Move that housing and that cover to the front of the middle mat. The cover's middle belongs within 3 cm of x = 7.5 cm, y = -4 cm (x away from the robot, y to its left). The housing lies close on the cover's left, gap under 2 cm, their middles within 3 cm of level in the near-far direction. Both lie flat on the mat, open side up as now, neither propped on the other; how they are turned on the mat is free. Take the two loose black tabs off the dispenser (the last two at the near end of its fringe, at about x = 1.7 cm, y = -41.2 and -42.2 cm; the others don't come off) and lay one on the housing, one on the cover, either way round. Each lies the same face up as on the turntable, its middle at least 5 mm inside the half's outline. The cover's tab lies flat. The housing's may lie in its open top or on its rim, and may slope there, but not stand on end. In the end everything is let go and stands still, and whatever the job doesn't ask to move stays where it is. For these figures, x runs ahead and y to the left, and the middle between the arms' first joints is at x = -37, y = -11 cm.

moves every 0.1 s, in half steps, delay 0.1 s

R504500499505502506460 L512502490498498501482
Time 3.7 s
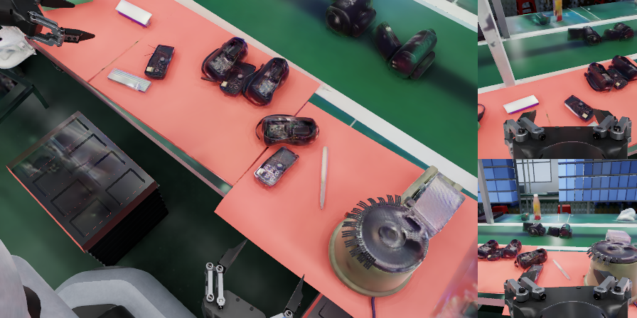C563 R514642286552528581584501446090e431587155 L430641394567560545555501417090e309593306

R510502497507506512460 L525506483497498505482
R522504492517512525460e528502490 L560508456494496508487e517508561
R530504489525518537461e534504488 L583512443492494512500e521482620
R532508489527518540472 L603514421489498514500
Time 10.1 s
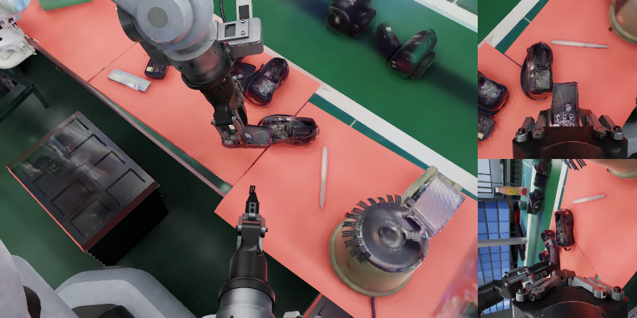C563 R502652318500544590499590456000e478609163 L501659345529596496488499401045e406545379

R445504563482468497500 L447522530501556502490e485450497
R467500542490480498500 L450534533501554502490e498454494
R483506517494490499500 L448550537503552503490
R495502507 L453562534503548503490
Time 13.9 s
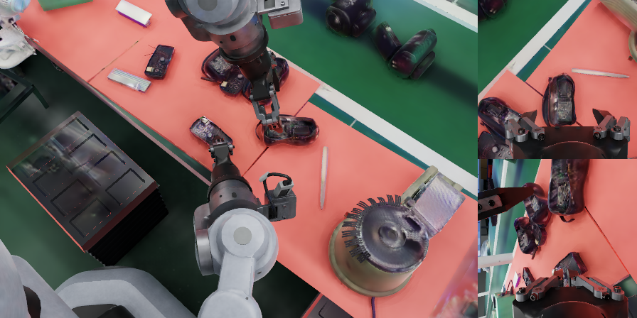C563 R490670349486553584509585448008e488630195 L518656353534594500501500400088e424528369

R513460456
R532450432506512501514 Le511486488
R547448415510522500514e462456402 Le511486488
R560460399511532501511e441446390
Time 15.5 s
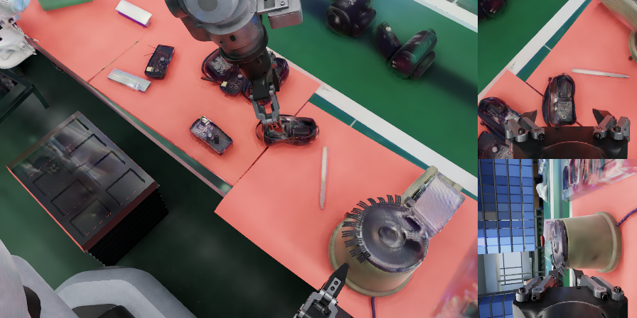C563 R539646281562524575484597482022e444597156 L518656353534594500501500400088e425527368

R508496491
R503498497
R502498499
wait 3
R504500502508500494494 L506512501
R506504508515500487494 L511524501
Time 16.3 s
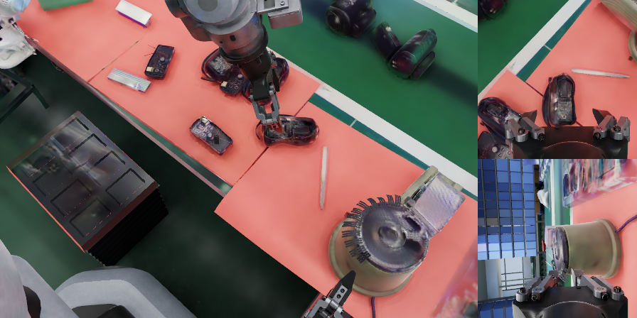C563 R540644280563521575487598484021e443599157 L519656354535594500502500400088e426528368

R509518514522500482495 L518550503501502502500
R514522520526500478500 L524568504
R516524520517500486500e530546527 L523566502
R518518522505500496500e534528513 L518556503e514560504
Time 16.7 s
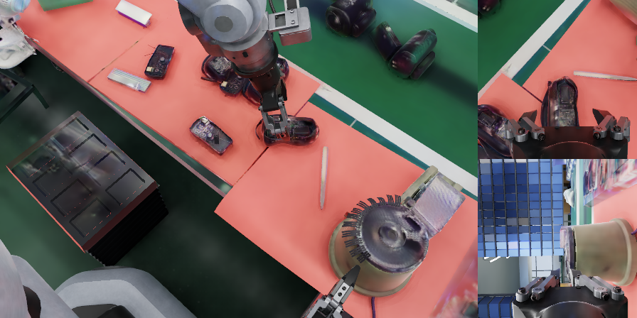C563 R543647283565501576500600500016e444606162 L523667354534594500501500400088e431535367

R514504520 L511534504500500500486e501546507
R508500516 L504522499497500500486
R505502509501500502484 L504508502499500498460
R502502506501500502484 L501504502500500500460
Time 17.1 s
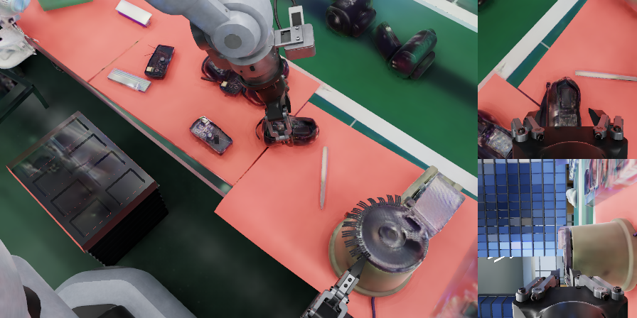C563 R545647286565500576500600500009e447609163 L525671354534594500500500400066e432541367

R500504503500500500491e512498496 L500502500500500500460
R497502503e512498496 L500500500500500500460
R496498501 L500486500500500500460
R493496498 L500470500500500500460
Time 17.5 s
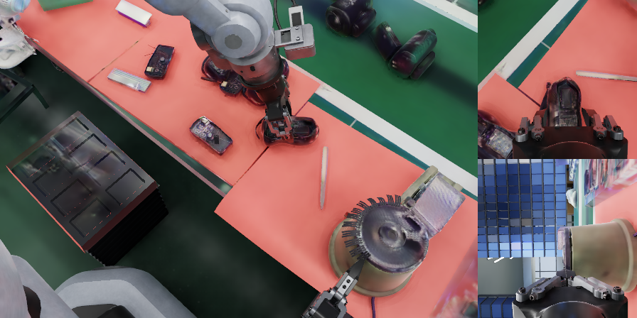C563 R545647286565500576500600500000e448609163 L525671354534594500500500400055e432540367

R487490490 L501444502
R479486481 L503428503
R481490480 L504436502e479466506
R486488486 L503450500e484474503
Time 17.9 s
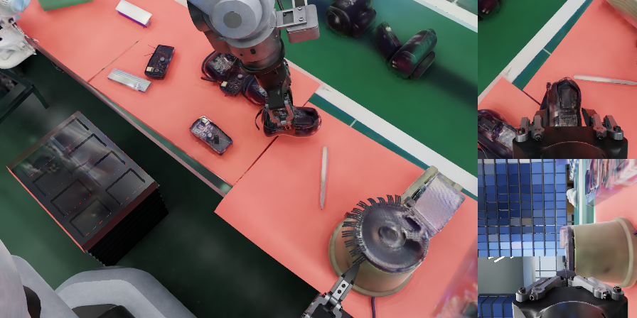C563 R542645283565500576500600500000e447606161 L525660354534594500500500400055e430535368

R492494494 L500476497
R496496498 L502488499
hold
hold
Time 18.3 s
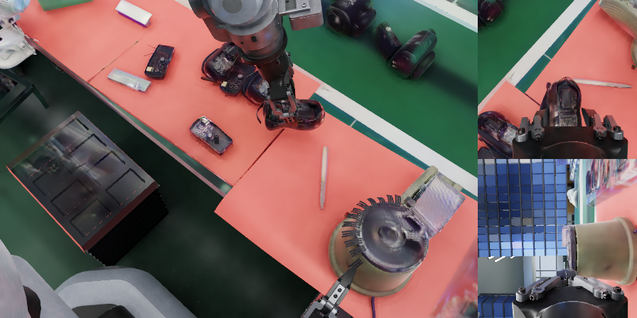C563 R541645282565500576500600500001e446604160 L525657354534594500500500400055e427532368

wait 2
R488500510498494501500 L484498505500506500490
R475498520495488504500 L468500511500512500490
R444498546489476509500 L428502523500522500490
R418494567486468511500 L396502528500532500490
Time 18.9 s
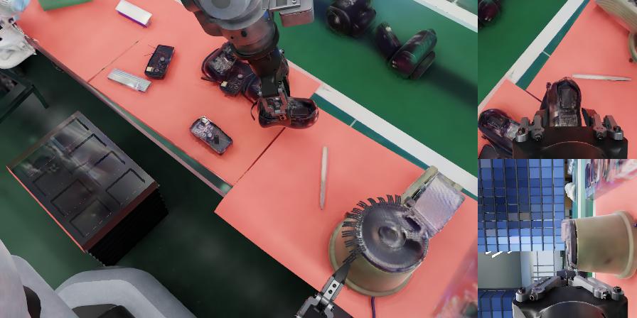C563 R536645287558505581497600496001e449603158 L519656355535594496490500400055e421529370

R405490583482460510500 L374504536500538503490
R404490588480456511500 L372504533500540503490e419456515
R408488593481454508500 L370502534501540502490e418460510
R409484595479454506500e578528516 L369504535501540502490
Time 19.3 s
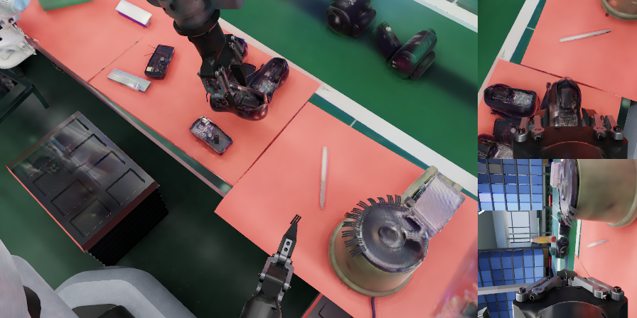C563 R517645304531522593492597479001e462602156 L494656362532594487461501408055e405523374

R411486593477454503500e582542534 L374520533500534503490
R412482595480456501500 L379536532500530503490
R412484595480456501500 L395552524498526501490e441528517
R409486595479454499500 L410562522498520501490e450540518
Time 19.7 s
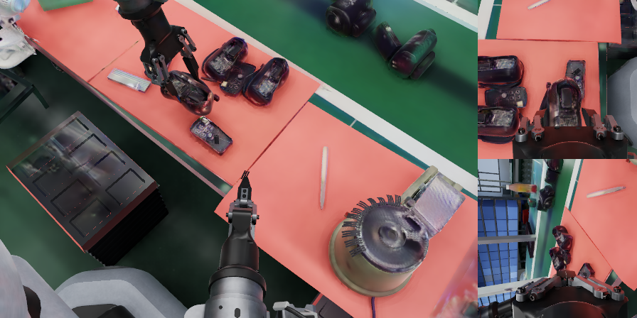C563 R498645322500540592499592460000e479611166 L471662369528594480440501420055e393522376

R412484595479454494500 L447556507498512501490
R412488595479454494500 L474544500
R417490591481456492500 L496526495
R423492589482458491500 L499518496
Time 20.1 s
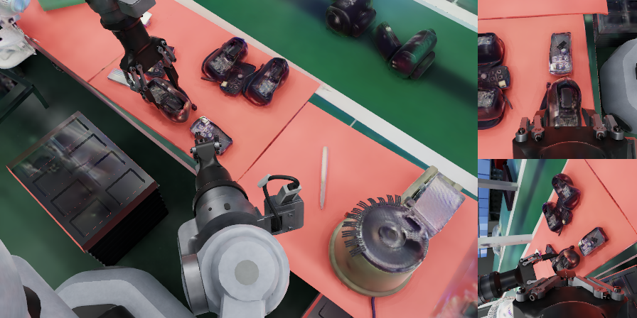C563 R480643340473555579517584448000e496623191 L464670369527594478436500423055e389527379

R444494564486470493500 L500510497500502500526
R467496542491482495500 L502504499500502500526
R485502517496492498500 L500502500501502502522
R496500508 L499504498501502502506
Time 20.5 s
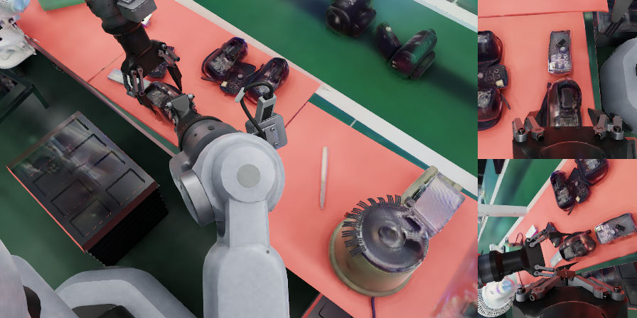C563 R472642349464561570528579446000e504628210 L465671369526594478436500423079e390528379

R500504500e510494500
R500504500
hold
hold
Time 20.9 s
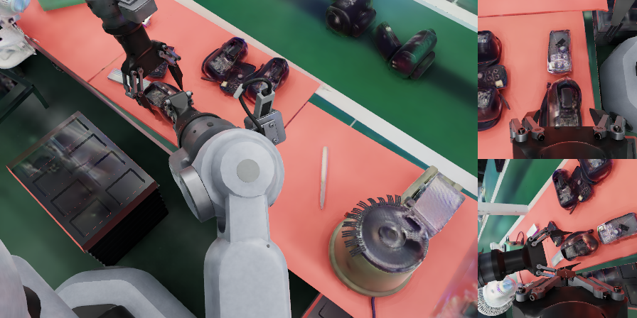C563 R472643349463561570528579446000e505628211 L464672369526594478436500424079e390528379

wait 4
L497488503
L494478505
R496508508 L481454521
R491516518 L466436531
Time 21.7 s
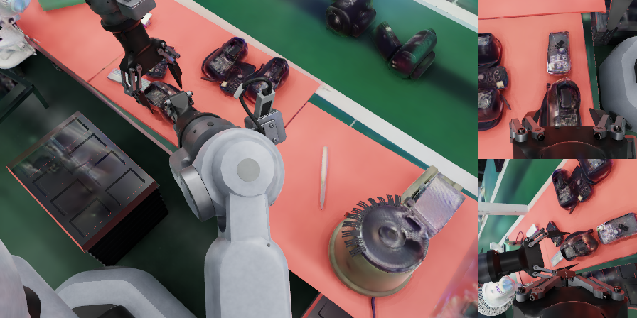C563 R472643350463561570528579446000e505628213 L463668370525594478435499424079e386525378

R478536539e497508534 L448428553
R467552555e491512546 L435432563e403476486
R463564562 L429440574e399488484
R462564564 L433442573
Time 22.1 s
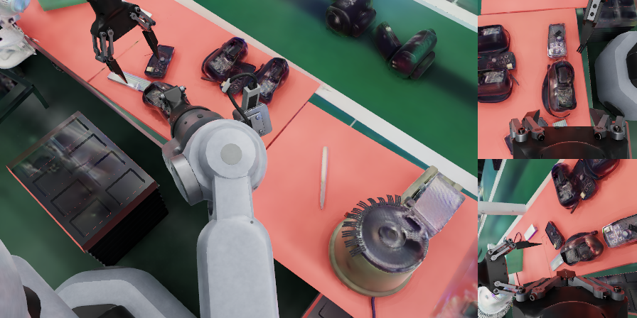C563 R466652360464561570528579446000e503630219 L450655381525594477435499424079e373519375

R467560558 L452456555
R471556547 L468472539
R483548532 L484488515
R488540520e509496521 L495494509
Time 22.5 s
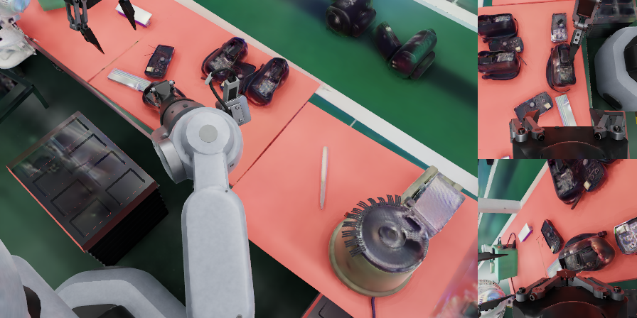C563 R460663369463561570528579446000e499632227 L443648389526594478435500424079e363518373

R494526512e519492513
R497518505
R498508504499500498514
R498504501499500498508
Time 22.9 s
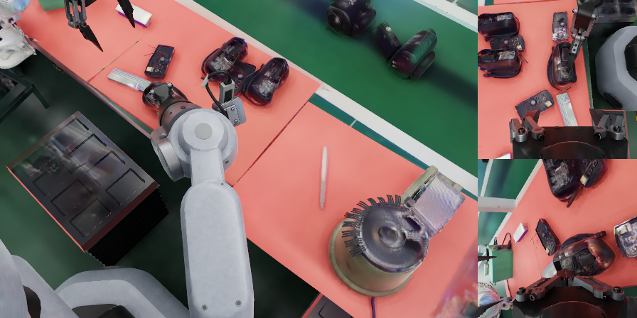C563 R460667371464562570528579445002e501632229 L443648389526594478435500424079e363518373

R500496500500500500506e516492500
R502494496e519492498
R512480483
R513466471
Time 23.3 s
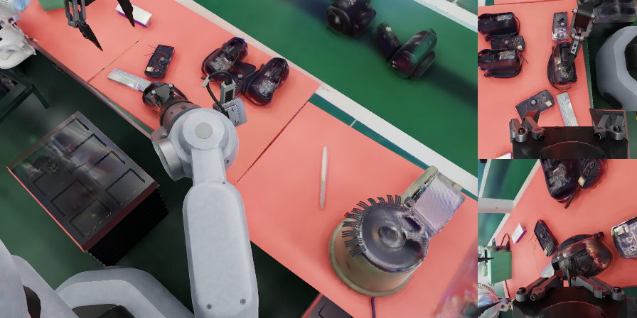C563 R460666370463562570528579445008e503630227 L443648389526594478435500424079e363518372

R525446454502500499522
R530432442502500499522
R533424439503500500540
R533424439503500500540
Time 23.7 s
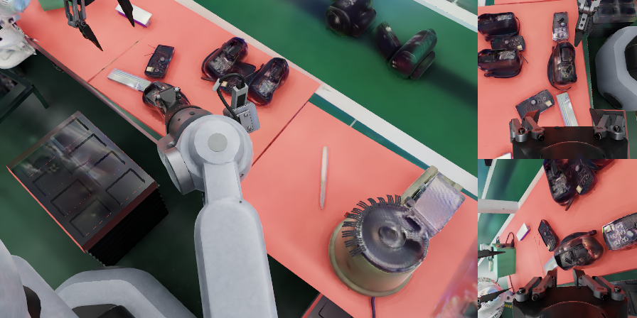C563 R466654359463562570528579445035e508627220 L443648389526594478435500424079e363518372

R525444454502500499530
R514462473502500499514
R503482487e495502491
R503494495e492504496
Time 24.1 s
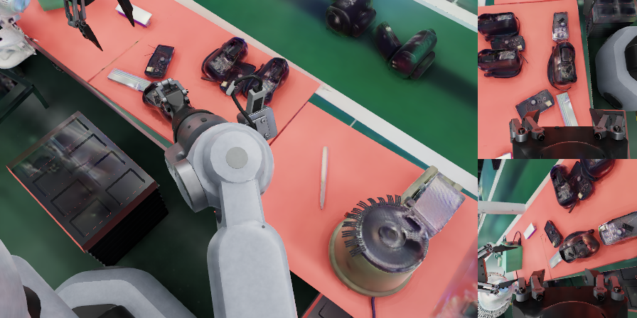C563 R470646352464562570529579445065e512624214 L443648389526594478435500424079e363518372

hold
hold
hold
hold
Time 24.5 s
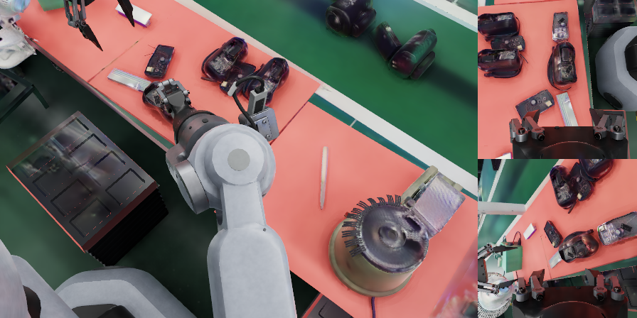C563 R470646352464562570529579445065e511625213 L443648389526594478435500424079e363518372

hold
hold
hold
hold
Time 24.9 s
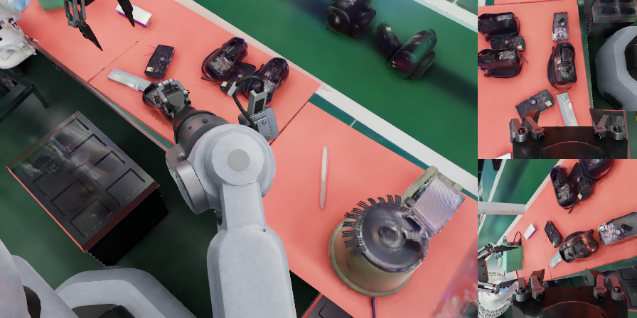C563 R470646352464562570529579446065e511625213 L443648389526594478435500424079e363518372

hold
hold
hold
hold
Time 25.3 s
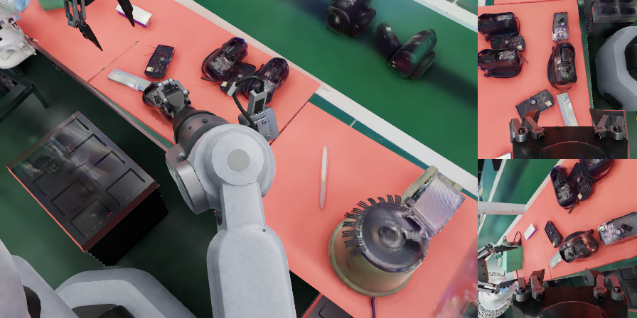C563 R470646352464562570529579446065e511625213 L443648389526594478435500424079e363518372

hold
hold
hold
hold
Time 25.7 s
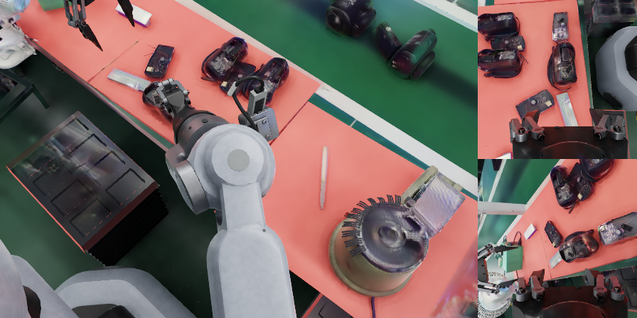C563 R470646352464562570529579446065e511625213 L443648389526594478435500424079e363518372

done
